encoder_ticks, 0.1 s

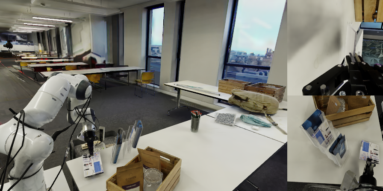R joints 33 47 18 -101 -32 78 -96, 324 221 69, -24 -88 -40, -9 -39 92, 2. Camera 31 -725 715, 56 78 -26, 82 -58 3
2428,2587,2258,904,1684,2939,961,2

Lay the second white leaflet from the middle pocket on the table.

2437,2635,2246,959,1686,2918,968,0
